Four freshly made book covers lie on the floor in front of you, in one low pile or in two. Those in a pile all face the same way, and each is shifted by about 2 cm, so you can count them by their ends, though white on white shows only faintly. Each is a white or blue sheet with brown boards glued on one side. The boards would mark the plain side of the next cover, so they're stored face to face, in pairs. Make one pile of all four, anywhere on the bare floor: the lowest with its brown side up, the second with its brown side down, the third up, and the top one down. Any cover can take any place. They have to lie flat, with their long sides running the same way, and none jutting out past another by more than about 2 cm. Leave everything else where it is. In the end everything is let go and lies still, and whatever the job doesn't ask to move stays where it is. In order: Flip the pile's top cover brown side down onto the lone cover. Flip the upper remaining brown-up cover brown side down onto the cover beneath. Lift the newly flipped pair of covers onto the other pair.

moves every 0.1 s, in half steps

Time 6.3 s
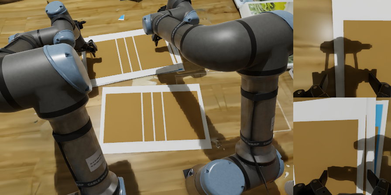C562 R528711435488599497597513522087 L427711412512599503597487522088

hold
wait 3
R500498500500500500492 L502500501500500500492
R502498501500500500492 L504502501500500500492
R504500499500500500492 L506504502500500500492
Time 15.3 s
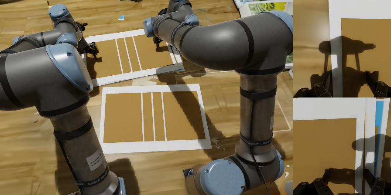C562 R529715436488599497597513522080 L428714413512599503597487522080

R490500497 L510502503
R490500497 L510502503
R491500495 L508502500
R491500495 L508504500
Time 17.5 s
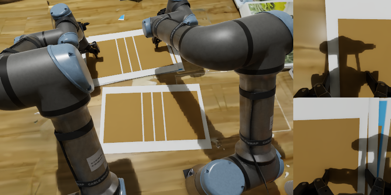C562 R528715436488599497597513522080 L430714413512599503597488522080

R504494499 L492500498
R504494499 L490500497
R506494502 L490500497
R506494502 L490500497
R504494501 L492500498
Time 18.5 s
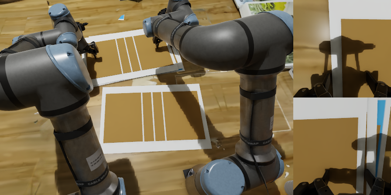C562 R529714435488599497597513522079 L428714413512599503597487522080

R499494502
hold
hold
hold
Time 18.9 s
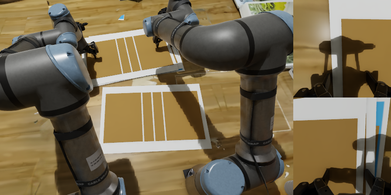C562 R529714436488599497597513522079 L428714413512599503597487522080

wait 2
R500504500 L500502500
R500506500 L500504500
R500506500 L500504500
R500508500 L500506500
R501508498 L500506500
R501508498 L500506500
R501508498 L500506500
R501508498 L501504498
R499506498 L502504499
R499504498 L504504499
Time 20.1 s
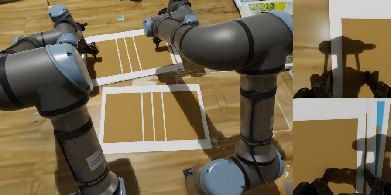C562 R529714436487599497597513522079 L428714413512599503597487522080

R499502498 L506502502
R496502499 L508500502
L510500503
R496500499 L510498503
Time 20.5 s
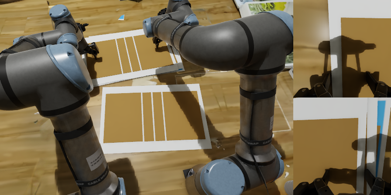C562 R529715436487599497597513522079 L429715413512599503597487522080

R496500499 L510498503
R494500498 L509498505
R494500498 L509498505
R494500498 L509498505
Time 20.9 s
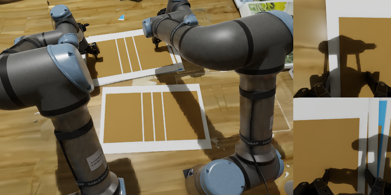C562 R528715435487599497597513522080 L430715413512599503597487522080

R494500498 L507496504
R496500499 L507496504
R496500499 L507496504
L505496503
L506496502
L506496502
L506496502
L506496502
L506496502
L508492502501500496500
L508488502
L508480502503500488500
L508474502505500483500
L507466504506500477500
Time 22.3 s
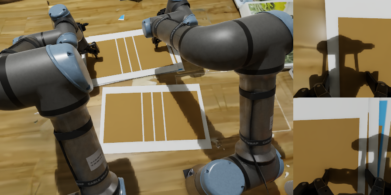C562 R528715435488599497597512522080 L430714413514599503596485522080

L507462504508500471500
L506462502507502465500
L506460502508502463500
L506462502509502459500
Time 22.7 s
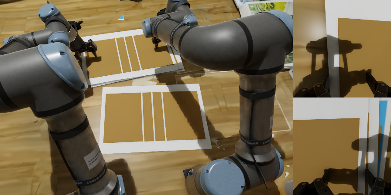C562 R528715435488599497597512522080 L430711413528596506593471521080

R496500499 L503460503511500458500
L501460504512500456500
L501460504512500456500
L499462502512500454500
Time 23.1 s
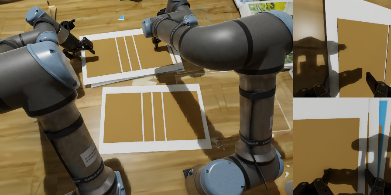C562 R528715435488599497597512522080 L430707413545589509587454520080

L499462502512500454500
L498464501514500450500
L496466501512500447500
L492464500513500443500
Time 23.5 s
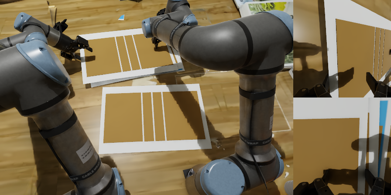C562 R528715435488599497597513522080 L430703413562577513576437517080

L489464501514498440500
L487466501515498438494
L485468500515498436494
L489476501515498436484
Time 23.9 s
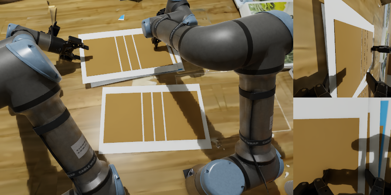C562 R527715435488599497597513522080 L429699412580558517557419513078

L495484503515498436484
R500496500 L495486505515498438474
R500492500 L495488505514498442476
R500480500 L495486505513498445465
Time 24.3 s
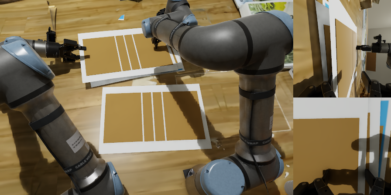C562 R527715435488599497597513522080 L429698412592534520534406508059

R500468500 L493486504512498449468
R500464500 L495486503511498459478
R507456504 L495490503507498473464
R515454506 L495492503504498485475
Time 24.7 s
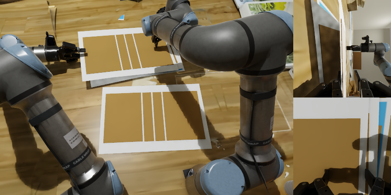C562 R527712435488599497597513522079 L428697412596518521517402504032

R523454508 L497494503502498492482
R528452510 L498496501501498496482
R530452510 L498496501501500498493
R533452509
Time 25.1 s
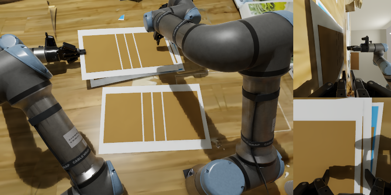C562 R530707436488599497597513522079 L428696413597514522514401503014

R531454508
R533456509 L500500500500500500486
R535458509 L500500500500500500486
R536458512 L500502500500500500486
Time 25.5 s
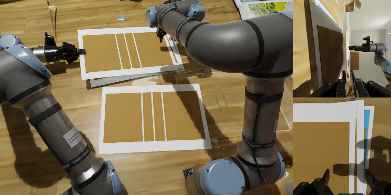C562 R534703436488599497597513522079 L428696413597514522513401503009

R538458512
R538458512 L500502500500500500495
R541458511
R541458511
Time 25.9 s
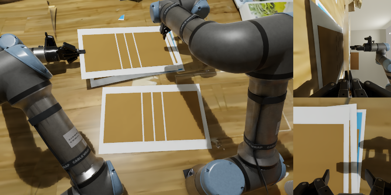C562 R538699437488599497597513522079 L428696413597514522513401503004

R539460510
R537464510
R535466509
R533470509
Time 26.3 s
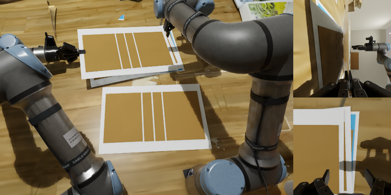C562 R542696438488599497597513522079 L428696413597514522514401503004

R531472508
R529474508
R527476507
R525478507
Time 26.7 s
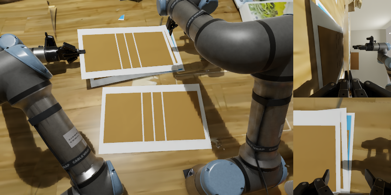C562 R545694439488599497597513522079 L428696413597514522514401503004

R523480508
R521480508
R519482507
R517482505
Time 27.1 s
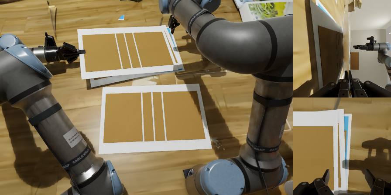C562 R547692440488599497597513522079 L428696413597514522513401503004

R515484504
R515484504
R514484504
R513484506
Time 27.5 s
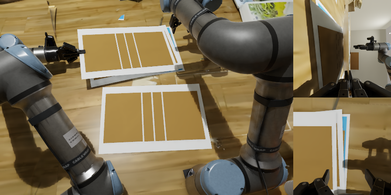C562 R548692440488599497597513522079 L428696413597514522513401503004

R511486505
R511486505
R512486503
R512488503
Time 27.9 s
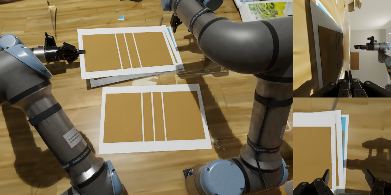C562 R549691440488599497597513522079 L428696413597514522513401503004

R510488503
R510488503
R510486503
R511486505
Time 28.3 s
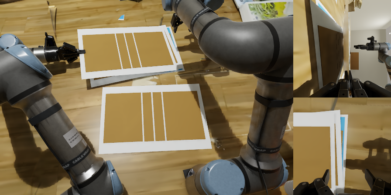C562 R550690440488599497597513522079 L428696413597514522513401503004

R511486505
R509486505
R508488502
R506490502
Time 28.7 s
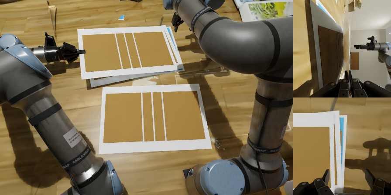C562 R551690441488599497597513522079 L428696413597514522513401503004

R506492502
R504494501
R502496501
hold
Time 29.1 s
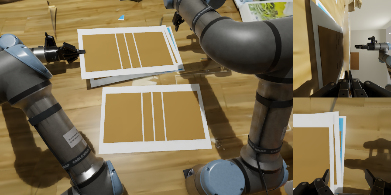C562 R552689441487599497597513522079 L428696413597514522513401503004

hold
hold
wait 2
R506496502 L498498499502500492496
R514490504 L494498498504500485496
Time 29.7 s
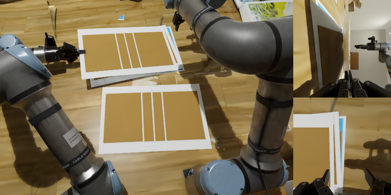C562 R552688441487599497597513522079 L428696413597513522513401503004

R523484506 L504494493506500485496
R531478508 L512492487507500489496
R537476508 L524492481506500493496
R539474508 L531490477507502498496
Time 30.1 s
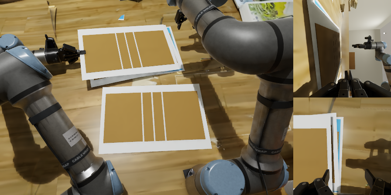C562 R555686442487599497597513522079 L429696411597507522507400501004

R535476507 L533490476506502500496
R537476508 L535484476508502502496
R537476508 L535482478512502503496
R539474508 L535478478514502504496
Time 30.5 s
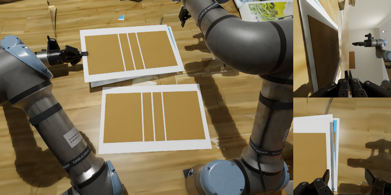C562 R559683442487599497597513522079 L432695409597507522508400498004

R539474508 L535476478514502504496
R541474509 L535476478515502504496
R541476509 L535476478515502504496
R533482507 L527480483512502503496
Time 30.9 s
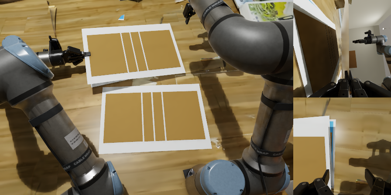C562 R563679443487599498597513522079 L436692406597507521509401493004

R553468512 L529464485523504506496
R572454517 L529448485535506509496
R586444519 L531434486545508516496
R594440521 L533424486553508520496
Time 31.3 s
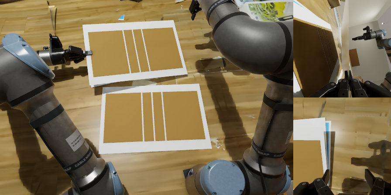C562 R571674445487599498597513522079 L440687404598508521512403480004

R576450516 L530428487548508521496
R559464512 L528436487544508520496
R543476509 L528444489538508519496
R529486506 L523454490533508517496
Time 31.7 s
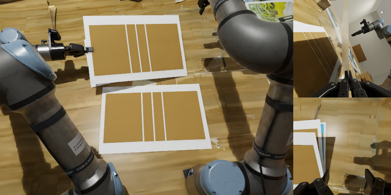C562 R578669447487599498597513522079 L443680403597512520519409463004

R520492503 L522456487532508513496
R512498503 L519456484532508511496
R508502502 L517456482535508509496
R504504501 L515460481531506508496
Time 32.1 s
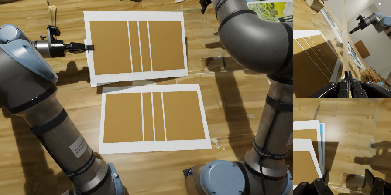C562 R580667447487599498597513522079 L445675401597515518522417449004

R504504501 L514460479533506507496
R502504501 L514460477533508507496
L515458475535508507496
L513462476531508506496
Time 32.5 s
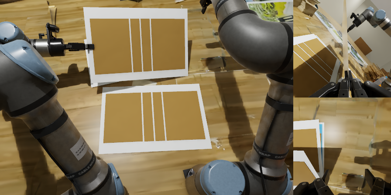C562 R581668447487599497597513522079 L446671399597515518523424439004

L513464475533508507496
L514464473533508507496
L514464471536508505496
L512468472532506504496
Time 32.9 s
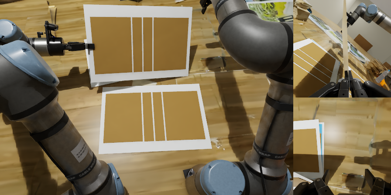C562 R581668448487599497597513522079 L448666396597515517523435427004

L512468470532506504496
L511470468534506505496
L512470464536506505496
L509474467531506506496
